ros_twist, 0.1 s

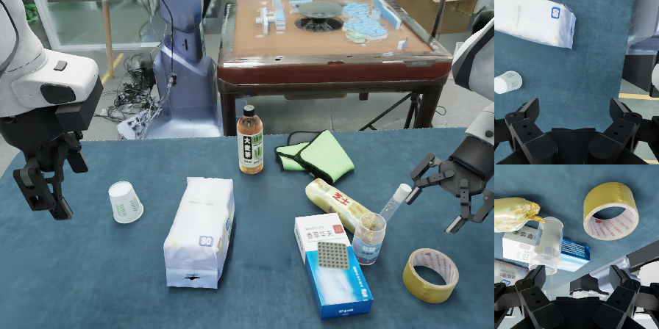R 397 -334 150, -33 59 -74, -86 -52 -3, 78. L 338 255 319, 3 -3 -100, -100 -5 -3, 85. Camera -41 11 676, 76 -1 -65, -5 -100 -3

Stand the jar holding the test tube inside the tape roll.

right_twist: {linear: {x: 0.055, y: 0.031, z: -0.021}, angular: {x: 0.25, y: 0.17, z: -0.07}}
right_gripper: {position: 0.085}
left_twist: {linear: {x: 0.000, y: 0.000, z: 0.000}, angular: {x: 0.00, y: 0.00, z: 0.00}}
left_gripper: {position: 0.085}
